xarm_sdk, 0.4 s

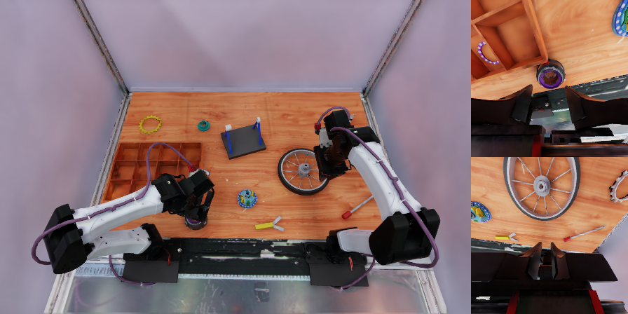R 215 -264 153, 23 5 -97, 18 -98 -1, 22. L 111 176 70, 30 -6 -95, -27 -96 -2, 75. Camera -181 8 936, 51 3 -86, 2 -100 -2
right.set_servo_cartesian([214.6, -264.2, 152.8, -179.6, -13.5, 10.4])
right.set_gripper_position(209)
left.set_servo_cartesian([111.2, 176.1, 70.1, -178.7, -17.8, -16.3])
left.set_gripper_position(726)

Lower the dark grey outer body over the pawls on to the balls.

right.set_servo_cartesian([214.7, -264.2, 152.8, -179.6, -13.5, 10.4])
right.set_gripper_position(208)
left.set_servo_cartesian([116.2, 171.0, 57.9, -179.2, -19.2, -15.2])
left.set_gripper_position(727)
